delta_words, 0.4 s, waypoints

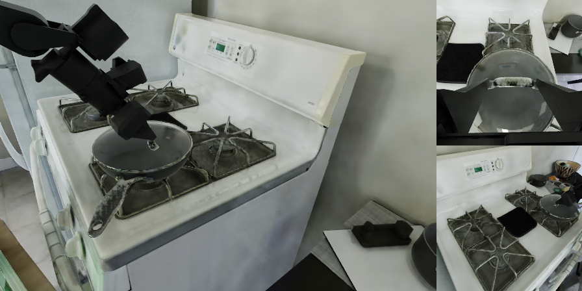R -145 265 492, 50 78 37, 60 0 -80, 86. Camera 394, 3 52 85, 100 -6 0

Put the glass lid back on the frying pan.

R left 2 up 5 near 1 tipleft 1 close 1
